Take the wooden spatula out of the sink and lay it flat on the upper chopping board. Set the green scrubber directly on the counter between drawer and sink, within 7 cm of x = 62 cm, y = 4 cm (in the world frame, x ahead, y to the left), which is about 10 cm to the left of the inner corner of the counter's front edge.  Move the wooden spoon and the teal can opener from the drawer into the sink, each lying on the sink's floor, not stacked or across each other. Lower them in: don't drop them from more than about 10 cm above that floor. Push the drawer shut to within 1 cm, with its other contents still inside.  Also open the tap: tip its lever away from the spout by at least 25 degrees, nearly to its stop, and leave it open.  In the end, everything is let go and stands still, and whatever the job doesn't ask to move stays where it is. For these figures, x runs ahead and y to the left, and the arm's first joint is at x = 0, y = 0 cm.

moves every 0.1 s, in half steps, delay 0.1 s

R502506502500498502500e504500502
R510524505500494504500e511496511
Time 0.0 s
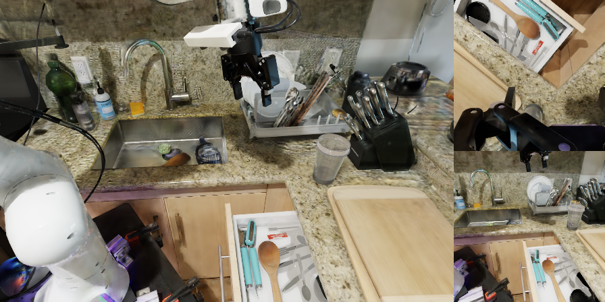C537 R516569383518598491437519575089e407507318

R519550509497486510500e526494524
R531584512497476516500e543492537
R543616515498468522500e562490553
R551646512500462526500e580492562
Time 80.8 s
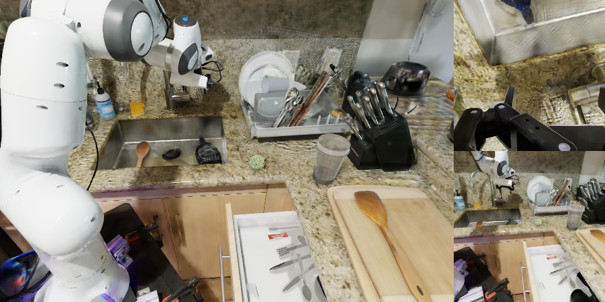C537 R464617514497588547401490511089e441524374

R477494615512504505500
R479494613510504505500
R489500587508504503500
R494504580506504502500
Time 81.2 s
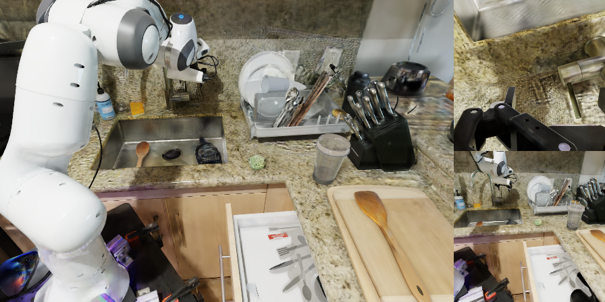C537 R459614527496585552401488511089e441530381

R497506572504504502500
R497504568504502502500
R495504562
R496506552502502502500
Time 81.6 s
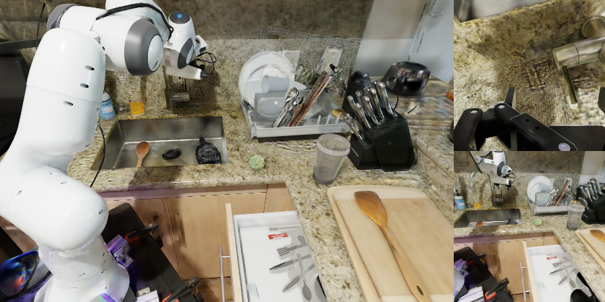C537 R457613534496583555401488511089e441534385

R499508544
R499510536
R502510530498504502500
R502512528
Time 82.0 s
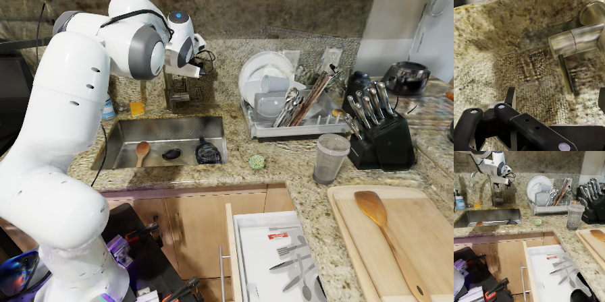C537 R455612540496582557401487511089e441537389

R502512526498502502500
R502512526
R504512522
R505514516
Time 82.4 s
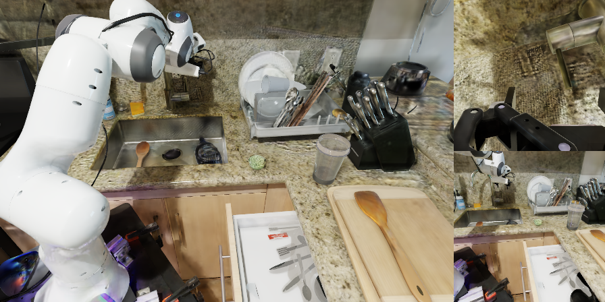C537 R455611542496581558401487511089e440539390

R507514513
R507514509
R508514507
R506514506
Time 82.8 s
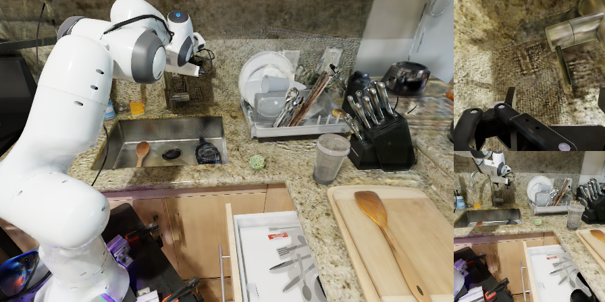C537 R455611543495581558401487511089e440540391

R506514506
R504510506
R502506504
hold
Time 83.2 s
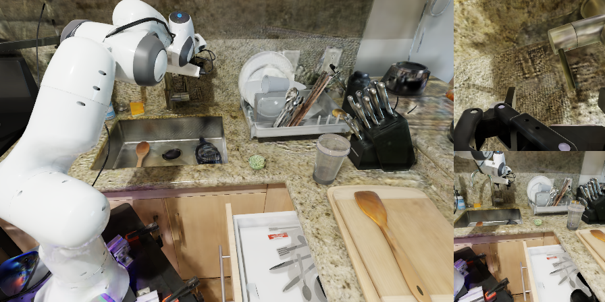C537 R455613544496582556402487512089e441542392

hold
R500496498
R500498498
R498498496
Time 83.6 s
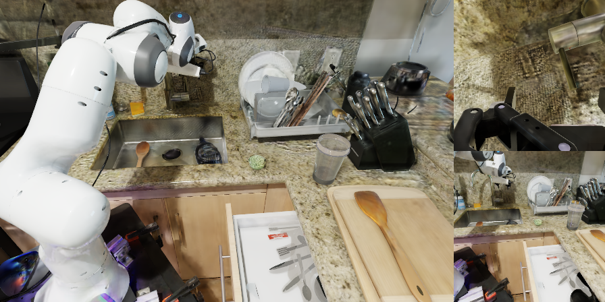C537 R456613544496582557402487512089e441543393

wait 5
R497520512
R496540526
R495564544
R493580560
R497582568
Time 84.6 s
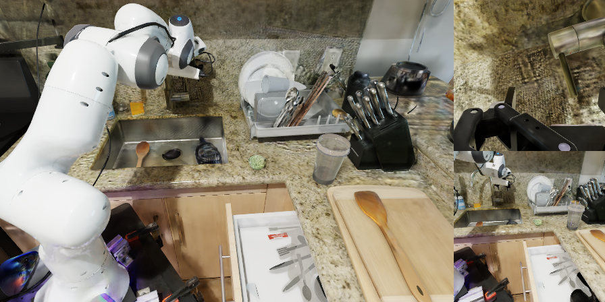C537 R454619546496583555402487512089e440547395

R514566559
R532548549
R550528532
R557516518
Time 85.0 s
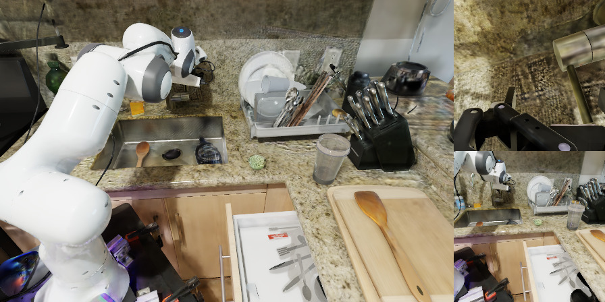C537 R456629552496583555402487513089e440557400

R554512508
R550512502
R550514498
R550516496
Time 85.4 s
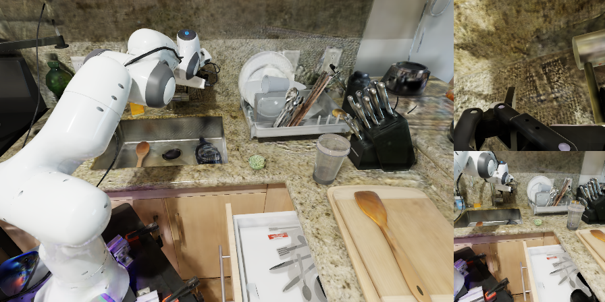C537 R461630551497584555402487514089e442559401

R544516495506496502500
R540514497506496502500
R532508500506498502500
R524504502506498500500
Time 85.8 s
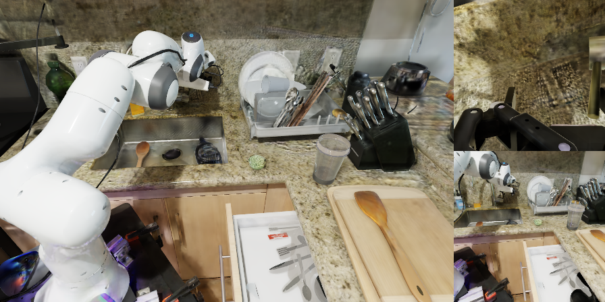C537 R464632550496584554402487514089e444560401

R520502503506496500500
R518500503506496500500
R511482489506496500500
R504462474506498500500
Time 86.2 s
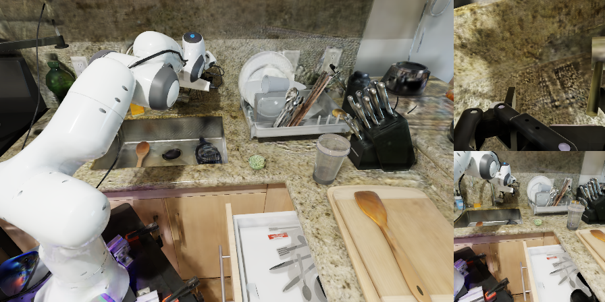C537 R465632550496583555402487513089e444559400

R504434444
R502408414
R496392389
R487386375
